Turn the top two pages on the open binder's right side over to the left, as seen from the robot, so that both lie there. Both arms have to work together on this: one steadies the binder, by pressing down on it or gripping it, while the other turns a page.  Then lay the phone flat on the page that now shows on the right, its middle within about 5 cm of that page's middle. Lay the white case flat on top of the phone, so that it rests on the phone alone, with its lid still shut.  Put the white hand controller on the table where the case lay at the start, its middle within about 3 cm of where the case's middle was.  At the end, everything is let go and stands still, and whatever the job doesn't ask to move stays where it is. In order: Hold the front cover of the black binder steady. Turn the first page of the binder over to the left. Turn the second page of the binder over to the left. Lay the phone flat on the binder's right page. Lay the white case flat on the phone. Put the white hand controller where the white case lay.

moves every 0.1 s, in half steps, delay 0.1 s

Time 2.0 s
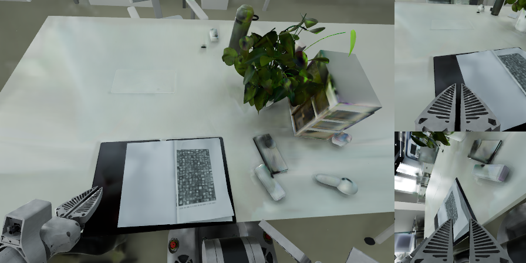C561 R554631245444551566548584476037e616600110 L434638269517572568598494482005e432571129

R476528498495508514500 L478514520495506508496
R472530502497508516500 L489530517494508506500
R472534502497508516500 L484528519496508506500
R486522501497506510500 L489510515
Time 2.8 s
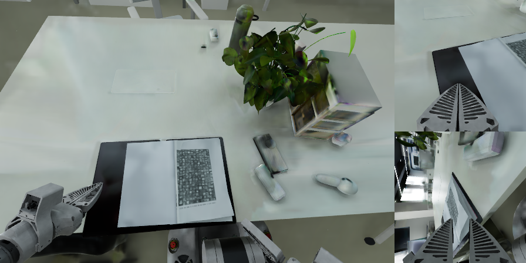C561 R545641245441544568531590469037e607597106 L431648273518577561597498474000e428564141

R500514504500502502500 L493506508500502504500
R500512504500502502500 L494508506
R498512504500502504500 L496508506498502502500
R498512504 L498508506
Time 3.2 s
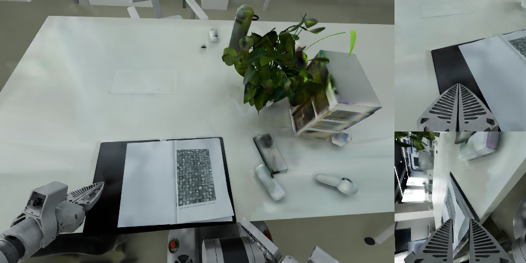C561 R544643246441543569529590469037e607597106 L430650274518578560596499473000e428564142

R500512504500502502500 L495504508500502502500
R500508504 L498504504
R500504502
hold
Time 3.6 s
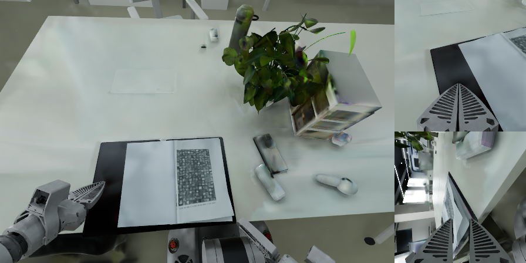C561 R544645246441542569528591468037e607597106 L430651275518578560596499472000e427563144

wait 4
L500504500
L500508500
L500510502
L500508502
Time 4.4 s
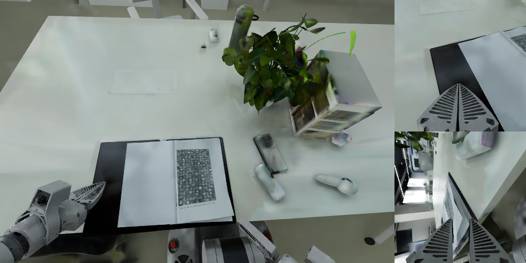C561 R544645246441542569528591468037e607597106 L430652275518579559596500472000e428564144

L500506502
L500506502
L498506502
L498504502
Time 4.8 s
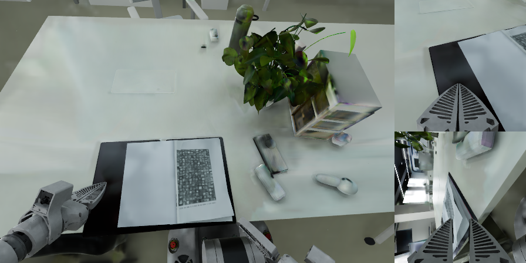C561 R544645246441542569528591468037e607597106 L430654275518579559596500472000e428564144

L500504502
L500504502
L498504502
L498506500
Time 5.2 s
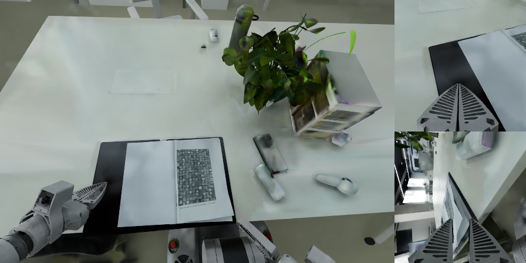C561 R544645246441542569528591468037e607597106 L430654275518578559596500472000e428564144

L500500500
hold
L500498500
hold
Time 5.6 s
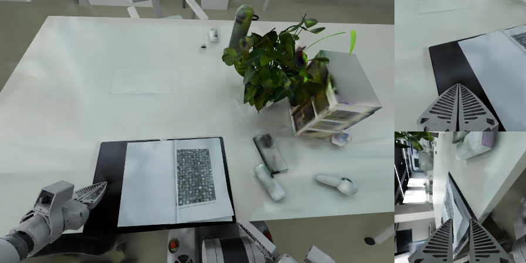C561 R544645246441542569528591468037e607597106 L430654275518578560596500472000e428565144

hold
R482506521 L500502500
R463510539
R467506542
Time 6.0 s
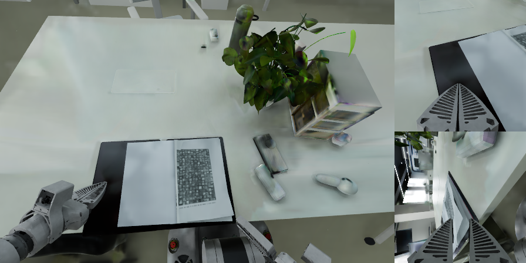C561 R541646248441542569528591468037e605598108 L430654275518578560596500472000e428565144

R477498536
R479494533
R478490530
R467478515506498494500
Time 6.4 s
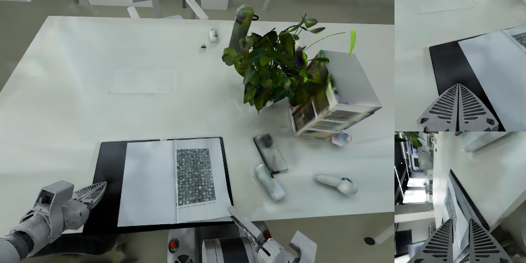C561 R536646255441542569528591468037e601602114 L430654275518578560596500472000e428565144

R456466503513494487500
R456450497519488481500
R462442499524486478500
R460442497526484476506
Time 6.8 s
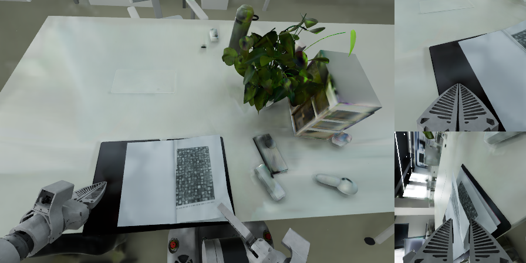C561 R527639256442541570538590479037e600603116 L430654275517578560596500472000e428565144

R454446494526482476506
R452452494528484476506
R450456496528484474500
R448460498528486476500
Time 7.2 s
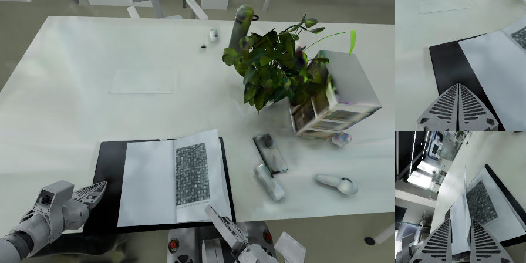C561 R517628255440537571556583504043e603605119 L430654275517578560596500472000e428565144

R448464500528486476500
R446472498528486476505
R446478500530486476505
R444486500530486476505e500512530
